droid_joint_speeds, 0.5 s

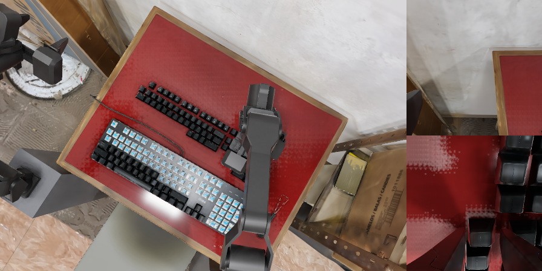R joints 22 135 110 -66 0 110, 418 -135 17, 0 0 -100, -100 -5 0, 23. L joints 1 69 74 -43 -1 1, 352 320 290, 78 3 -63, 2 -100 -2, 86. Camera 292 -84 890, 8 6 -99, 53 -85 0

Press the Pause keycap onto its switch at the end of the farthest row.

[0.00, 0.01, 0.01, 0.00, 0.00, 0.00, 0.93, 0.00, 0.00, 0.00, 0.00, 0.00, 0.00, 0.00]
